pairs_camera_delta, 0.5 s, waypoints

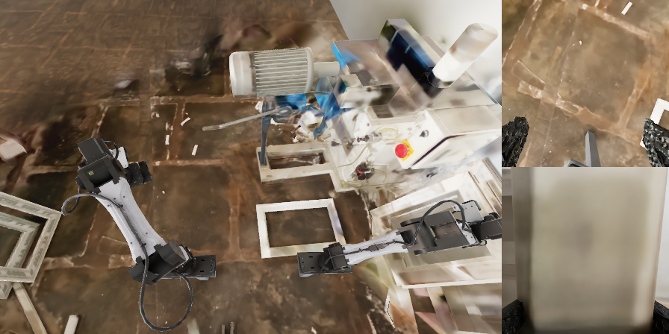R 910 209 870, 83 -15 53, 41 -49 -77, 70. L -393 43 746, -21 11 97, 90 -37 24, 94. Camera 1375, 2 -51 -86

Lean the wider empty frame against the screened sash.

R: position x=+21 y=+29 z=+48 rotation rx=-0.3 ry=+1.0 rz=-0.5 grip=-42 | L: position x=+0 y=+0 z=+0 rotation rx=+0.0 ry=+0.0 rz=-0.1
